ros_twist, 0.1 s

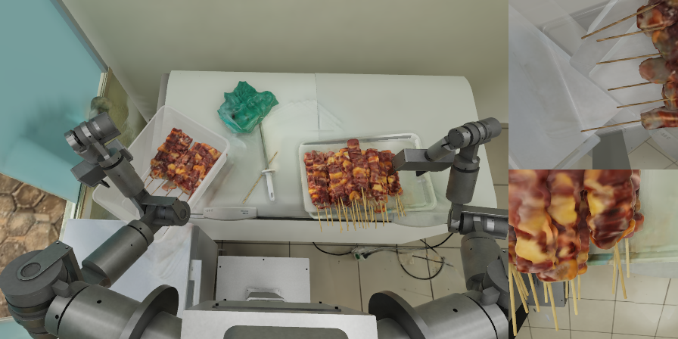R 447 -482 215, 0 5 -100, 2 -100 -5, 96. L 410 529 228, 0 0 -100, 65 -76 0, 96. Camera 72 42 1310, 32 1 -95, 2 -100 0

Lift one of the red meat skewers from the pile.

right_twist: {linear: {x: 0.177, y: 0.333, z: -0.057}, angular: {x: -0.05, y: 0.11, z: 0.25}}
right_gripper: {position: 0.095}
left_twist: {linear: {x: 0.000, y: 0.000, z: 0.000}, angular: {x: 0.00, y: 0.00, z: 0.00}}
left_gripper: {position: 0.095}
